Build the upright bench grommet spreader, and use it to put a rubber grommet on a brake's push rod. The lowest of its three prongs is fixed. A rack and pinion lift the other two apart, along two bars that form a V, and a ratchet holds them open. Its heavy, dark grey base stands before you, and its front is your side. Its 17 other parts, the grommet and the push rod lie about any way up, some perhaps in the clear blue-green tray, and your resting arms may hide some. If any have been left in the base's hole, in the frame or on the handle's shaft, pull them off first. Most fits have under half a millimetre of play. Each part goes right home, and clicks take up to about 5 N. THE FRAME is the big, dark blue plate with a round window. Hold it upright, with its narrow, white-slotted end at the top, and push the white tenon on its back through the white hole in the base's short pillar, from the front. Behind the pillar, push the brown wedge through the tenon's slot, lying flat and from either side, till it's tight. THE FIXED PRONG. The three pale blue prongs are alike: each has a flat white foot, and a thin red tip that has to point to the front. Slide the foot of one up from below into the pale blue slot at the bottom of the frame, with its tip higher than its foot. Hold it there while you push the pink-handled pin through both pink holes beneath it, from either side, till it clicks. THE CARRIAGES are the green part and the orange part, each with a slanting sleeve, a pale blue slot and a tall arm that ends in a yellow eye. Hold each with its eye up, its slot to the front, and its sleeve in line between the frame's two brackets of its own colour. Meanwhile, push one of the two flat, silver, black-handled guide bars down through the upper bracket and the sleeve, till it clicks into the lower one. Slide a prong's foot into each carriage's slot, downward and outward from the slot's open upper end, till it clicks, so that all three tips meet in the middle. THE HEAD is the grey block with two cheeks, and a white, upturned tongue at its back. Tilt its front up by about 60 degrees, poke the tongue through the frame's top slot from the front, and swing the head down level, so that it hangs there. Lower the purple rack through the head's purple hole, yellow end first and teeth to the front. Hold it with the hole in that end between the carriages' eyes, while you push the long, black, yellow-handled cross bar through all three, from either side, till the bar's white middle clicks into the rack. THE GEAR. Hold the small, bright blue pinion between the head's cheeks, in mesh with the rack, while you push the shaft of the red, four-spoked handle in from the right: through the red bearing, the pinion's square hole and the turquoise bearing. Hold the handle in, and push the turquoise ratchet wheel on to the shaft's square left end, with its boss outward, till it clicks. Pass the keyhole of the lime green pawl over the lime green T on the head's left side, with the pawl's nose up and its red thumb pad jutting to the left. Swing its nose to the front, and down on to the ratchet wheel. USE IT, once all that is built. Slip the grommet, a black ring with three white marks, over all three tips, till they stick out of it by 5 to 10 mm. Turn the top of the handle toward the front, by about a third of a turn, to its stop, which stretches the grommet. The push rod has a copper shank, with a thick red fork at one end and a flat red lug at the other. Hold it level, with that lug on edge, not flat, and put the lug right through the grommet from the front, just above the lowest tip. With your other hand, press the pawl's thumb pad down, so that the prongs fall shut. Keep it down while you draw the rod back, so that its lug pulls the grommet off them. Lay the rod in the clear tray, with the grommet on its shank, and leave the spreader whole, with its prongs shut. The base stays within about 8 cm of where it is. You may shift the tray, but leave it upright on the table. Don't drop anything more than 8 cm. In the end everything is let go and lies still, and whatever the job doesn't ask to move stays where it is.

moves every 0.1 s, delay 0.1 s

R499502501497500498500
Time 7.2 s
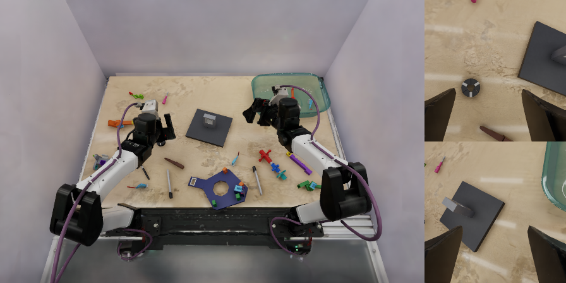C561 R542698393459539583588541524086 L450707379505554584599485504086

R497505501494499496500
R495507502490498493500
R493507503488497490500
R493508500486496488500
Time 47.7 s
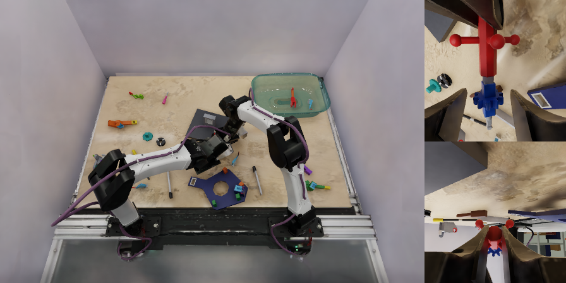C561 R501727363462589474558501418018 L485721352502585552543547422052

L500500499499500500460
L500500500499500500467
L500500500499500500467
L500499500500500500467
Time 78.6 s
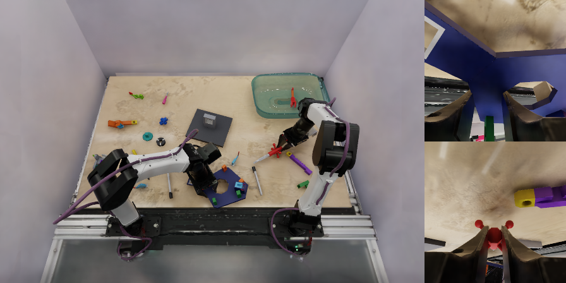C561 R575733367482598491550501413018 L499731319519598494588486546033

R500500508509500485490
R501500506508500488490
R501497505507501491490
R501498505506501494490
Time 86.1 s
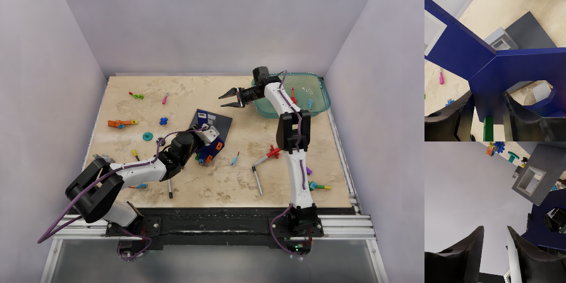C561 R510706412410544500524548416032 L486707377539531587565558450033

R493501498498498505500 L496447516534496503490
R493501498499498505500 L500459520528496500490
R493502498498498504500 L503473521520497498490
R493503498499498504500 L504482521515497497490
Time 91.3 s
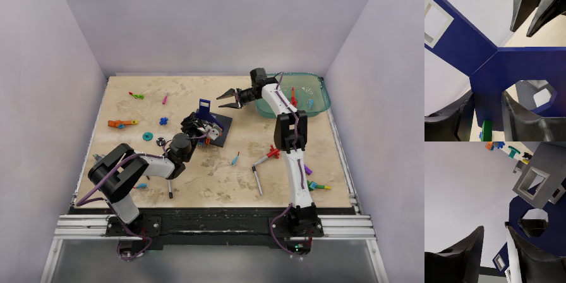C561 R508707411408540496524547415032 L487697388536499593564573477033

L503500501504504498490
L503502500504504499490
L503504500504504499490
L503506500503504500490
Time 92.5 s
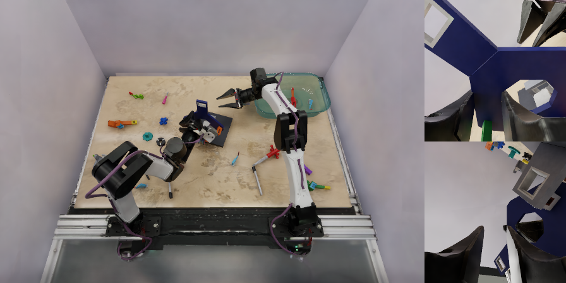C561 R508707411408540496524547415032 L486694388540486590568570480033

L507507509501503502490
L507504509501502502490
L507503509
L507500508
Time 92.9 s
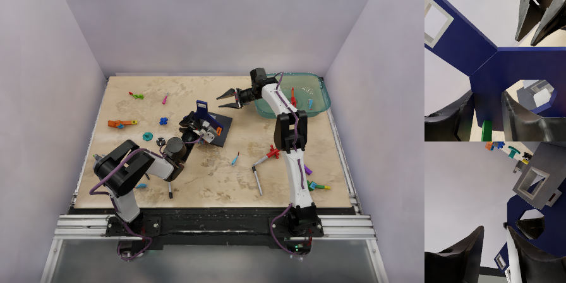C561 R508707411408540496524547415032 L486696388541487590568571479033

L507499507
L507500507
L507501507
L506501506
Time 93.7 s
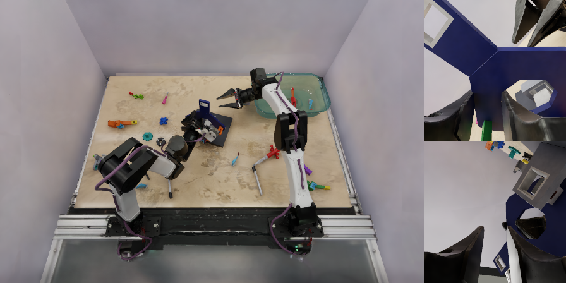C561 R508707411408540496524547415032 L488697390543487590566572479033

L499498500
hold
hold
hold
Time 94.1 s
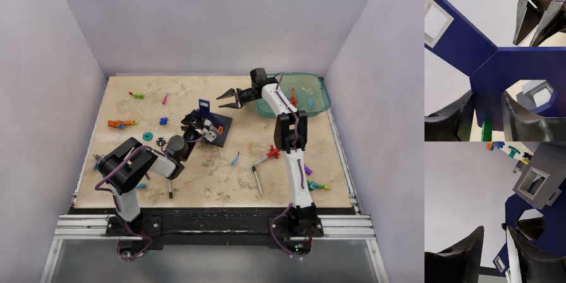C561 R508707411408540496524547415032 L488696390543486589567572479033

hold
L500500500
L500501501
L500501502
L500501503
L501501504
L502502504
L502504504
L503505504
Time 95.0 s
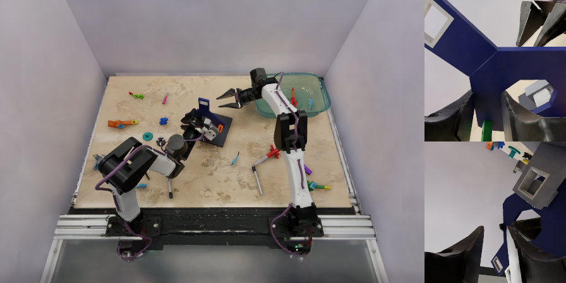C561 R508707411408540496524547415032 L488695391542485590567571480033

L503505504
L503505505
L503505506
L504505507
L504505507
L503505507
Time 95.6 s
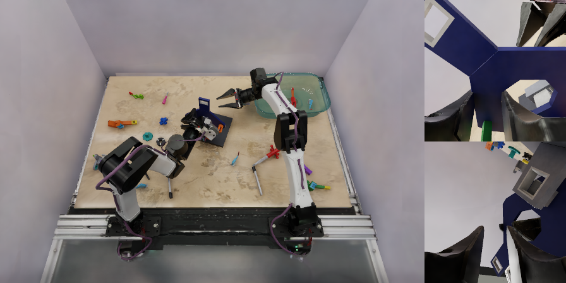C561 R508707411408540496524547415032 L488695392542485589567571480033

L503506506
L502507505
L501507505
L501507504
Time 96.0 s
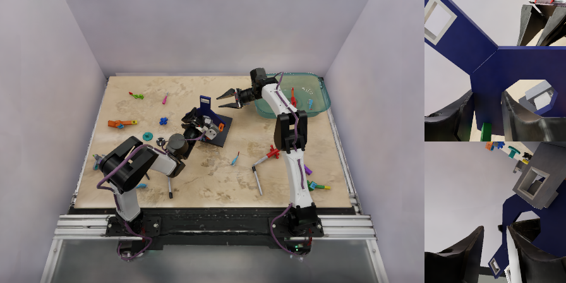C561 R508707411408540496524547415032 L489695392543484589567571480033

L500507504
L500507504
L500507503
L500507503
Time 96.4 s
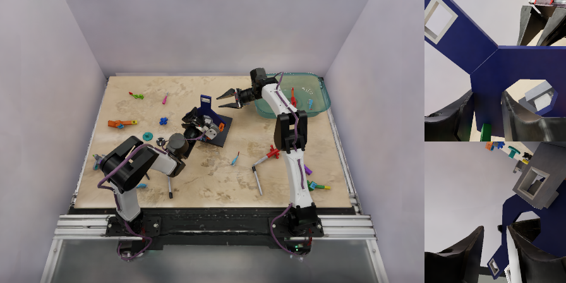C561 R508707411408540496524547415032 L489695392543484589567571480033

L499507503
L499507503
L499507502
L499507502
L499507501
L499507501
L499507501
L499506501
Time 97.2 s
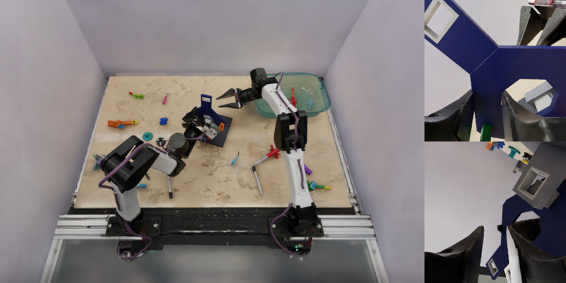C561 R508707411408540496524547415032 L489695393543485589567571480033

L499503499
L500499497
L500496497
L500495497
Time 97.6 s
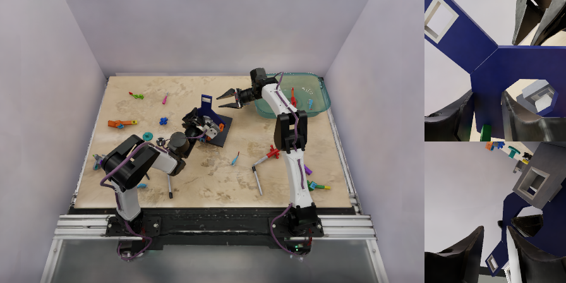C561 R508707411408540496524547415032 L489698394543488589566572478033

L500496497
L500496497
L499496497
L498496498
L498496498
L498496498
L498496497502501499490
L499496497502502499490
L499496497503503499490
L501496497503504499490
L501497497503505499490
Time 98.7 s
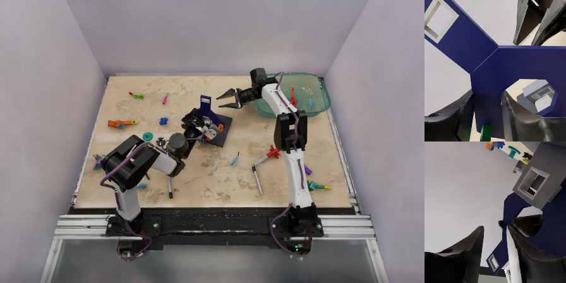C561 R508707411408540496524547415032 L488697393543486589567572479033

L501499497503505500490
L502500498502505500490
L503501498502505500490
L503501498502505500490
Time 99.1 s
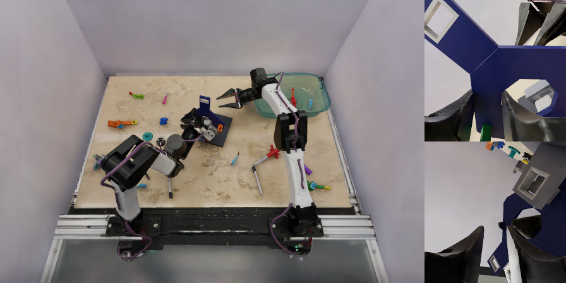C561 R508707411408540496524547415032 L488696392545483588567571479033

L502502498503505500490
L501501498503505500490
L501500497504505499490
L502498498504504499490
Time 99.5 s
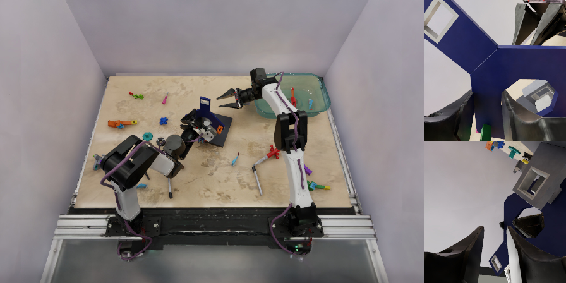C561 R508707411408540496524547415032 L488697392548484586566572477033

L502496498504504498490
L502495499505503498490
L502495499505502498490
L501494499505501498490
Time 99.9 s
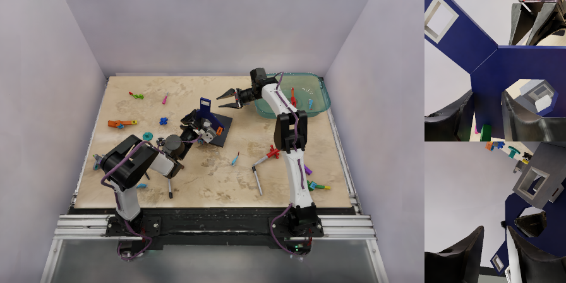C561 R508707411408540496524547415032 L488698391550485585564572475033

L501492499505501497490
L499487499506501496490
L499484499506500496490
L499484499506500496490
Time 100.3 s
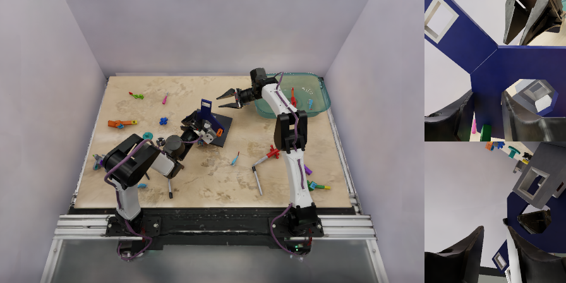C561 R508707411408540496524547415032 L489700391551486585563573473033

L498484499506499496490
L498484499506499496490
L498484499506499496490
L498484499506499496490
L499484499506500496490
L499484499506500496490
L499484499506500496490
L499484499506500496490
L499488499504500497490
L500496500502500499490
L500500500500500500490
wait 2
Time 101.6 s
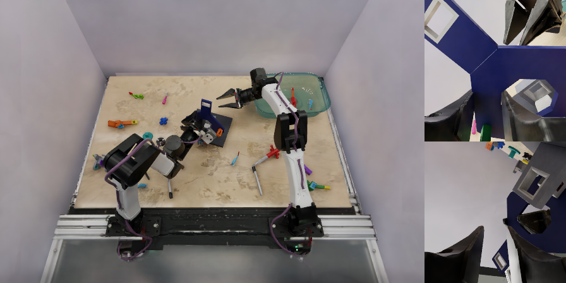C561 R508707411408540496524547415032 L489700391551486585563573474033

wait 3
L498501497
L496501494
L494502491
L493502489
L494503488
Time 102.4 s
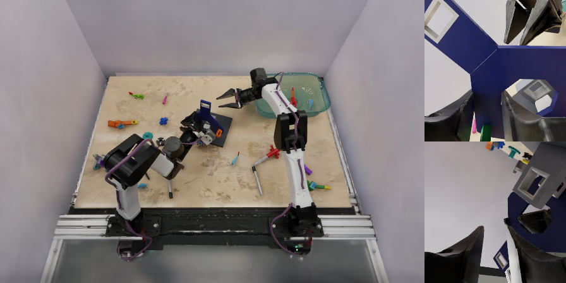C561 R508707411408540496524547415032 L488700390551485585564573474033

L494503488
L495503489
L494504490
L494504490
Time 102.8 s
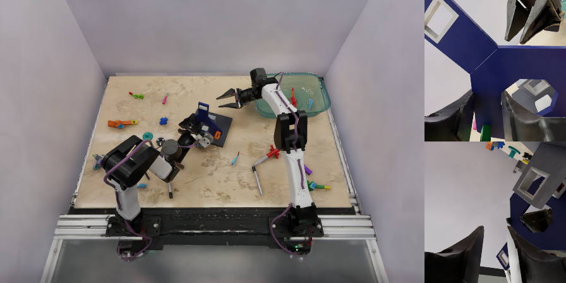C561 R508707411408540496524547415032 L486700388551484584564572475033

L495504490
L496503492
L498491496503500498490
L499490496503500498490
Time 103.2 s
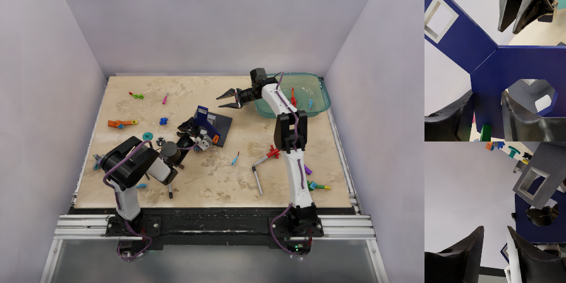C561 R508707411408540496524547415032 L485704386552489585562573472033

L499490496503500498490
L499490496503500498490
L499490497503500498490
L500490498503500498490
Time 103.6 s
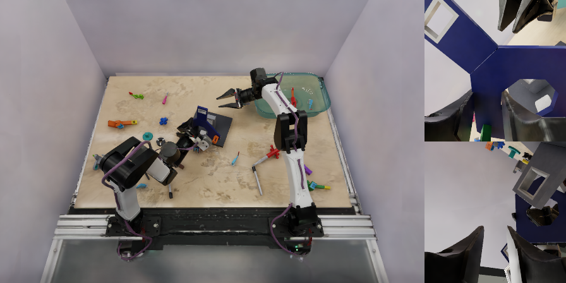C561 R508707411408540496524547415032 L485704386552490585562573471033

L501490499504500498490
L501490499504500497490
L501490500504500497490
L501490500504500497490
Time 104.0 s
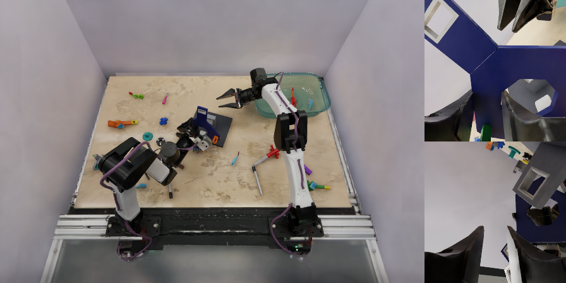C561 R508707411408540496524547415032 L485704385552490585561573471033

L501490500504500497490
L501490500504500497490
L501490500504500497490
L501490500504500497490
L501486500504500497490
L502482499505499497490
L502475497506499496490
L502469497507498495490
L503468501507497494490
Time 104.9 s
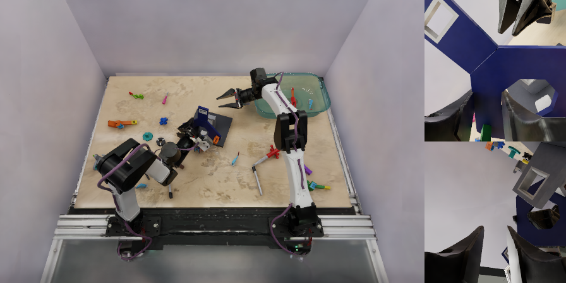C561 R508707411408540496524547415032 L486701384552489585562573472033

L503471506507497495490
L504483513505497496490
L504490517504498498490
L504497517502498499490
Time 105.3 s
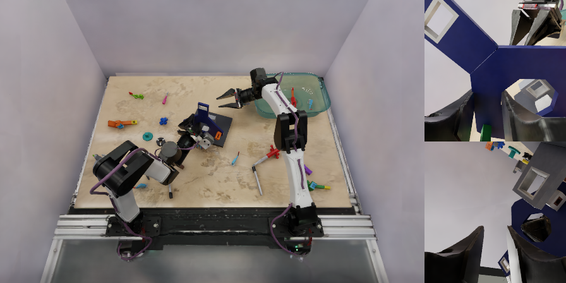C561 R508707411408540496524547415032 L487694385550482585566572477033

L502504515
L499507514
L498506514
L500505513
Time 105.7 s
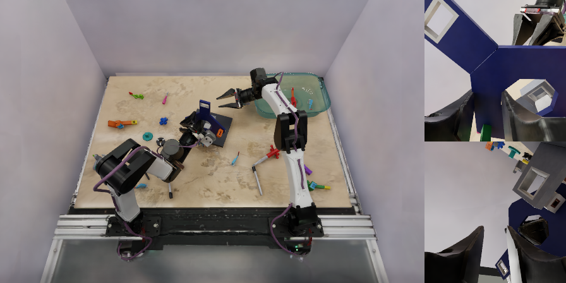C561 R508707411408540496524547415032 L489694387550481585566571477033

L500504514
L499504514
L499503514
L499502514
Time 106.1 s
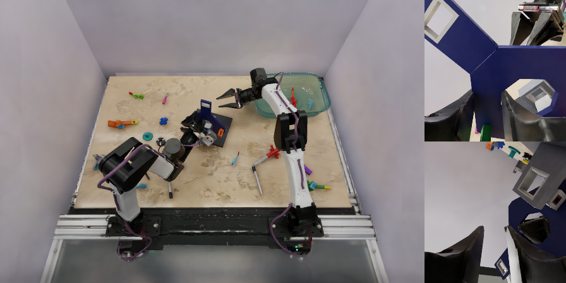C561 R508707411408540496524547415032 L489696388550482585566572477033

L499501512
L498501510
L497501509
L497500509
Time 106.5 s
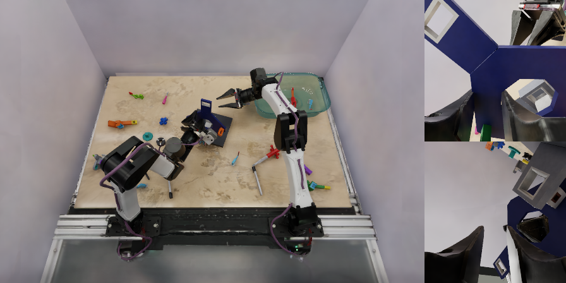C561 R508707411408540496524547415032 L489696389549482585566572477033

L497500509
L498499507
L500497503
L502495500503501498490
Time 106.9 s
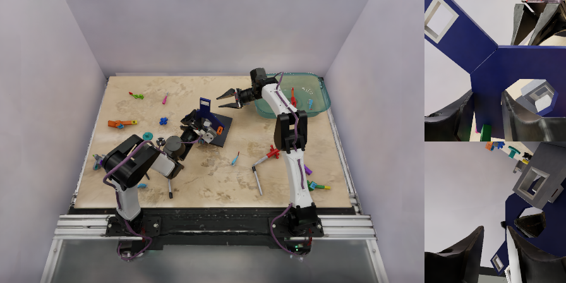C561 R508707411408540496524547415032 L488698391548483586566572478033

L502494499503501498490
L501494499503500498490
L500491499503500498490
L500489499504500497490
